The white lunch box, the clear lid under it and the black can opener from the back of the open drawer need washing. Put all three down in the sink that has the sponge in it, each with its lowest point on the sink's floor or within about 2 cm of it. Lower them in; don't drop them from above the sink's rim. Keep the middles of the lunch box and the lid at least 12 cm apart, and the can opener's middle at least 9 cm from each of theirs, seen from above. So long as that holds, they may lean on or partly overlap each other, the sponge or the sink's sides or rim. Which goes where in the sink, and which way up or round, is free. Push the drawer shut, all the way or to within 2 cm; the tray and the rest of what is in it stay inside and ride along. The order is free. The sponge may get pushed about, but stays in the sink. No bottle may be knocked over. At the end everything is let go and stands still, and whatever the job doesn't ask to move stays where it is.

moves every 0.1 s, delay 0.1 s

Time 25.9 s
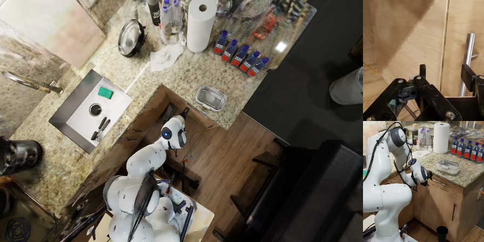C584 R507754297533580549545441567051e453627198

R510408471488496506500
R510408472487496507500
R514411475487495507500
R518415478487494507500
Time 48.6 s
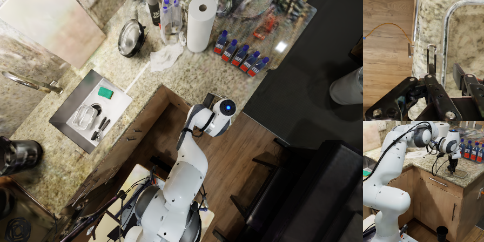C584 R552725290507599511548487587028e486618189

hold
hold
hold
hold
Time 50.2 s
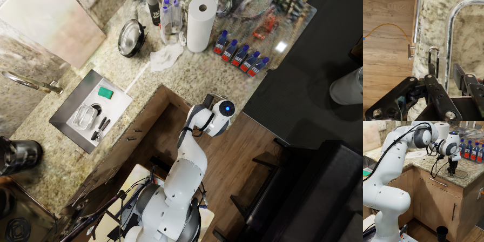C584 R552729290507599511548487587028e486620190

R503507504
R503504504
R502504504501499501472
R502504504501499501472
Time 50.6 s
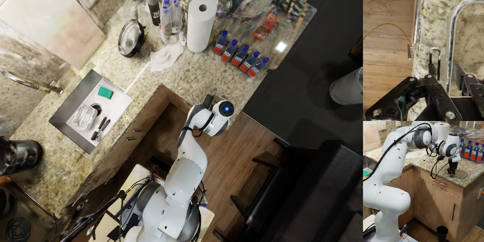C584 R552731290507599511548487587027e486620191

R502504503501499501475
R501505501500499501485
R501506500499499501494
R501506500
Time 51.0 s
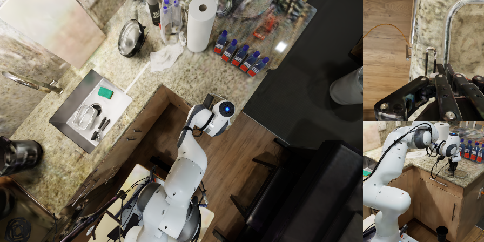C584 R553730291507599513547485587004e486620191

R500506500
R500506500
R499506499
R499505498
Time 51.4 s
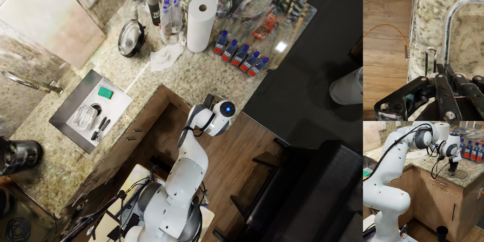C584 R553730291507599513547485587004e487621191

R498505498
R498505498
R498495498
R498485498
R495463500
R492441502
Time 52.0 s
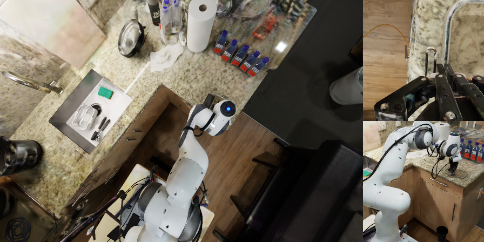C584 R553730291506599513547486587004e487621191

R493442503
R494451499
R496465495
R497477492
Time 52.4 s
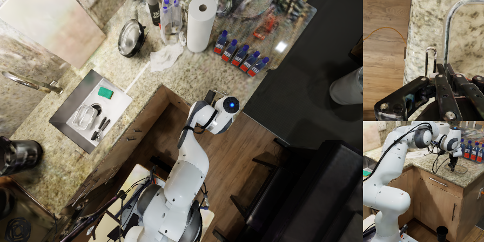C584 R552720294505599513546486588004e487619190

R498482492498501498496
R498482492498501498496
R498482493
R497485495
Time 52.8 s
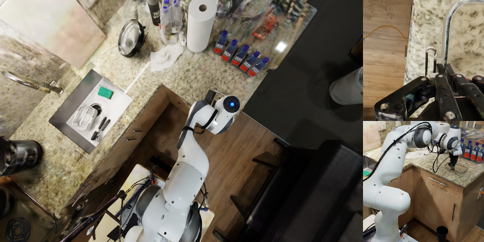C584 R552718293506599512546487588004e486618189

R497491496
R498498496
R499503497
R500504498
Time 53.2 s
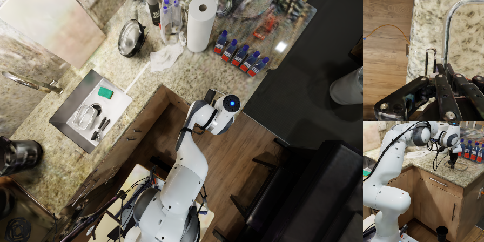C584 R551714292506599511547487588004e485616188

R501503500
R501501502
R502500503
R502499504
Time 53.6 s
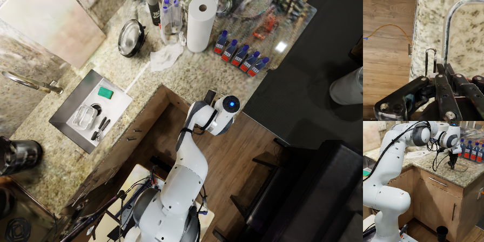C584 R551715291506599511547488588004e485616187

R502499504
R502499504
R502499504
R501500503
R501500503
R501500502
hold
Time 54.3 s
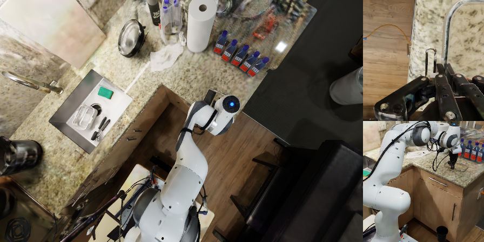C584 R551715292506599511547487587004e485616188

hold
R487501506
R474501511500498500496
R451501518500496500496
R435501523500494500496
R421501525500493500496
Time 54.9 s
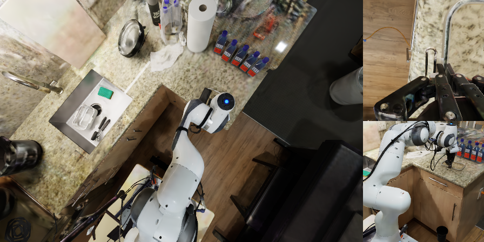C584 R544715296506599512544487589004e482616188

R415500524500493500496
R413500521500493500496
R414499518500492500496
R415499515500492500496
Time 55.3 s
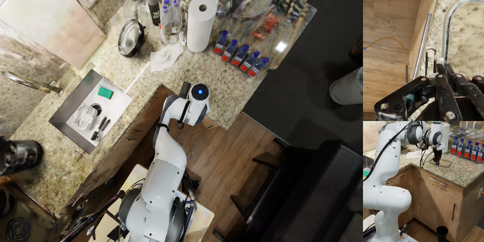C584 R517715306505599513537486592004e474615190

R416500514500492500496
R416500511500493500496
R415500510500493500496
R415499508500493500496
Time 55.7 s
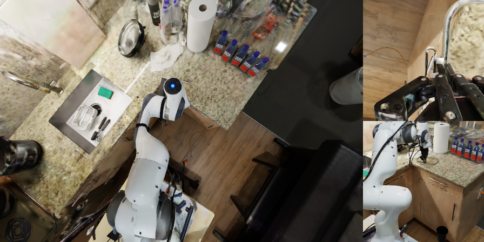C584 R490715312504599513528486595004e465615191

R415499507500493500496
R415498504500493500496
R415498502499493500496
R415499499499493500496
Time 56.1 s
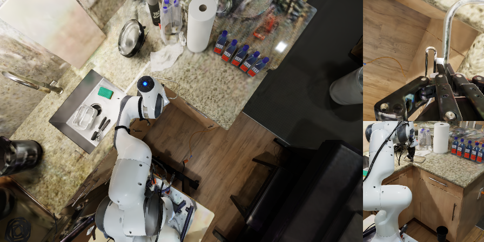C584 R462715315503599514520486597004e457615191

R415500496499493500496
R416502492498493499496
R417503489498493499496
R417504485498493499496
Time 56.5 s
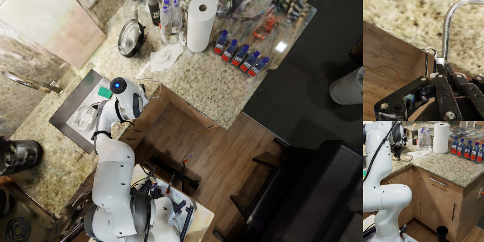C584 R434714314501599515512485598004e449616189

R418504482498493499496
R419504479497493499496
R419504477497493499496
R420505474497493499496
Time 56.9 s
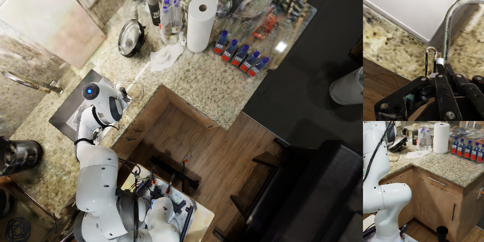C584 R407714308499599516503484599004e441616187

R421505472498493498496
R422508471498493498496
R422510471498493498496
R432527475497494498496
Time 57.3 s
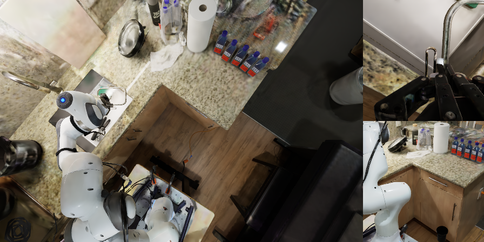C584 R381714299498599516495484599004e433618185

R442544479497495498496
R466564488497497498496
R484578497
R498584506
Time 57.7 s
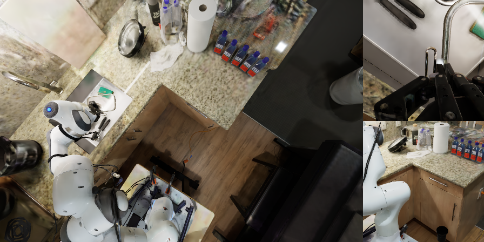C584 R363725290498599513488486598004e425623185

R505585510
R507580510
R507574510
R505560509
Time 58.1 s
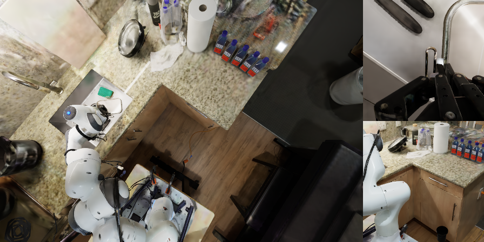C584 R364749290499599513488487598004e422634190

R503548509
R502535509
R501526508
R501516507
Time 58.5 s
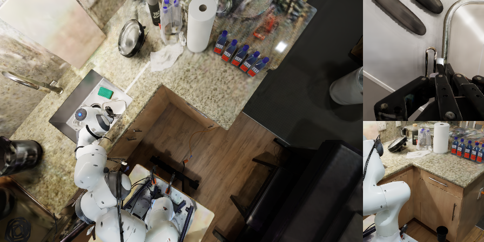C584 R365763291499599513488487598004e420643193

R501510506
R501506505500500501524
R501505505500500501524
R501506504500500501523
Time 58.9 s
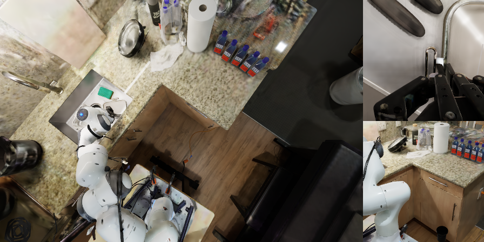C584 R365765292499599513488487598010e420645194

R502507503500500500513
R501506501
R500504500
R499502500
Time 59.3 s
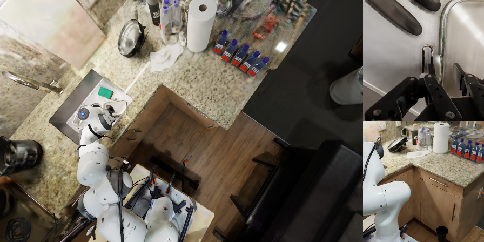C584 R366766293499599514489486598028e420646194

hold
hold
hold
hold
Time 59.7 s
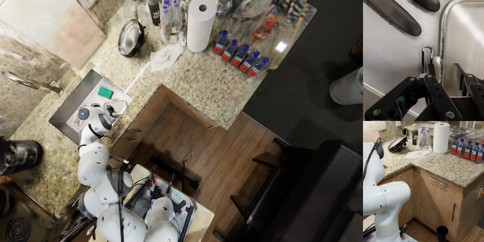C584 R366767293499599514488486598028e420646194

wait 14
R501487497
R501475495
R503454494
R507436491
R513421488498501499540
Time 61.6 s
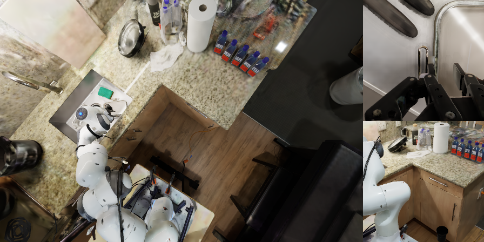C584 R364761294498599515488485598028e421643193

R519413485498501499540
R523417484498500499540
R525424483498500499540
R524441483497500499536
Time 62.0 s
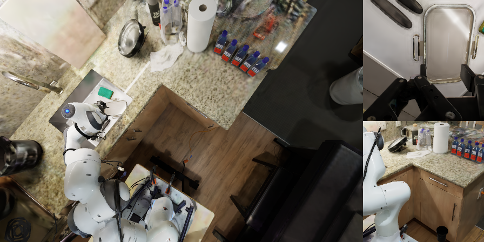C584 R366737294497599516488484598054e424629188

R521455484497500499526
R517474487498500499517
R513487490498501499508
R510496492
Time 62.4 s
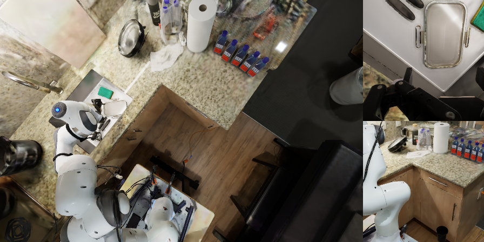C584 R370723292497599515488485598085e428620184

R508499493
R507498495
R506497496
R505496496
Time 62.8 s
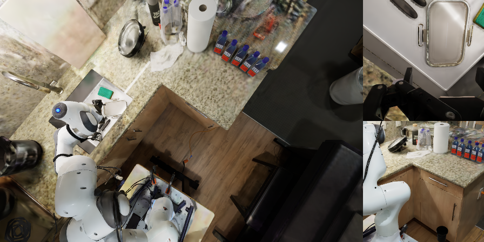C584 R371724291498599514488486598085e428619183

R504496497
R503497498
hold
hold
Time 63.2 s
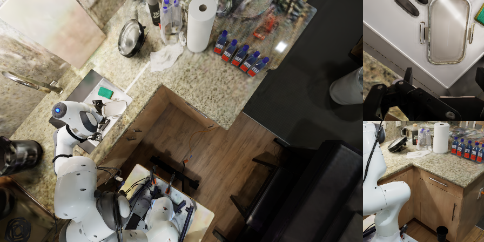C584 R372723290498599513489486598085e429618183

hold
R499502501
R498501501
R498501501
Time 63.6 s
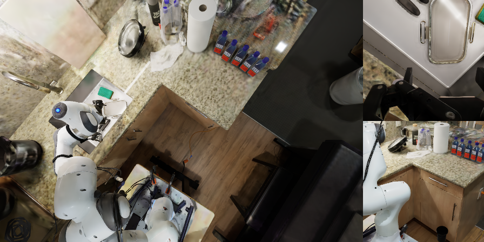C584 R373723290498599513489487598085e429618183

R498501501
R498501501
R498501501
R498501501
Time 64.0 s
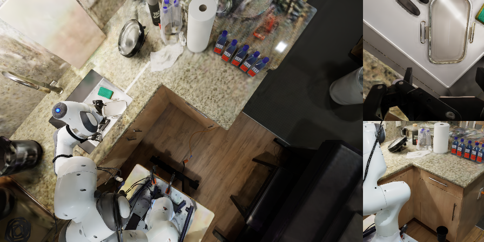C584 R373723290498599513489487598085e429618183

R498501501
R498501501
R498501501
R499501501
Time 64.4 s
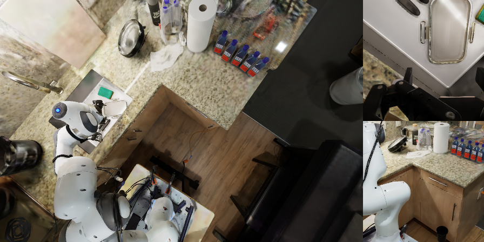C584 R373723290498599513489487598085e429618183

R499501502
R499501502
R499501502
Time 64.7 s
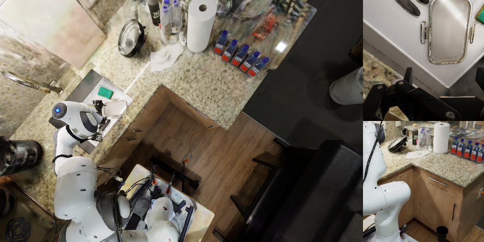C584 R372723289498599513489487598085e429618183

R499501502
R499501502
R499501502
done
